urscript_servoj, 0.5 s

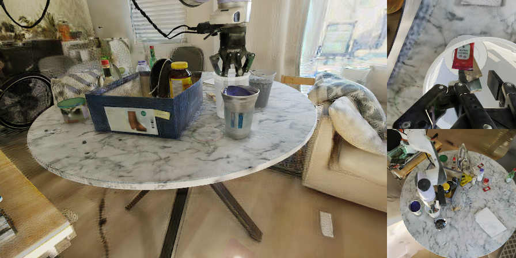R joints -12 50 -23 -72 20 119 93, 671 -342 104, 1 1 -100, 76 -65 0, 35. Camera 92 -646 280, 69 56 -46, 61 -79 -5
servoj([-0.2075, 0.8806, -0.3944, -1.2496, 0.3565, 2.0790, 1.6227])
rq_move(154)

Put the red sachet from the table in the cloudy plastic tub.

servoj([-0.2021, 0.8122, -0.4092, -1.2290, 0.3337, 1.9944, 1.6349])
rq_move(155)
